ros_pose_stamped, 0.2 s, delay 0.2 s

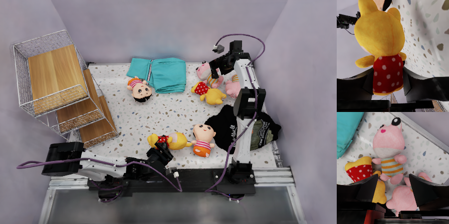R 576 -292 109, 52 29 -80, 51 -86 2, 88. L 150 45 128, 76 -52 -39, -15 44 -88, 59. Camera -150 6 980, 47 0 -88, -1 -100 -1
right_pose: {position: {x: 0.5763, y: -0.2923, z: 0.1090}, orientation: {x: -0.915, y: -0.256, z: -0.303, w: 0.075}}
right_gripper: {position: 0.0878}
left_pose: {position: {x: 0.1496, y: 0.0445, z: 0.1278}, orientation: {x: -0.280, y: 0.786, z: -0.447, w: 0.322}}
left_gripper: {position: 0.0593}

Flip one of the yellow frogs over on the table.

right_gripper: {position: 0.0886}
left_pose: {position: {x: 0.1499, y: 0.0467, z: 0.1145}, orientation: {x: -0.195, y: 0.800, z: -0.406, w: 0.397}}
left_gripper: {position: 0.0187}
